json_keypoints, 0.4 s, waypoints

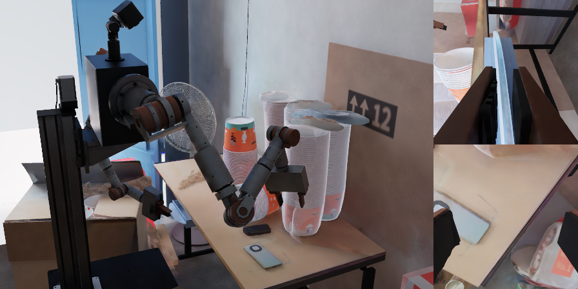R 465 -442 233, 31 2 -95, 62 -76 18, 72. L 167 126 -34, 49 -86 -15, -9 12 -99, 9. Camera -334 -1717 992, 35 87 -34, 93 -37 0
{"right": {"points": [428.0, -444.2, 347.3, 436.0, -406.8, 224.6, 493.4, -476.7, 241.5]}, "left": {"points": [107.5, 229.0, -16.7, 165.6, 127.9, -48.8, 168.2, 124.4, -19.8]}}

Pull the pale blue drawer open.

{"right": {"points": [426.2, -442.3, 346.4, 434.0, -404.8, 223.7, 491.4, -474.7, 240.5]}, "left": {"points": [83.6, 229.1, -17.4, 141.7, 127.6, -47.0, 143.8, 124.7, -23.1]}}
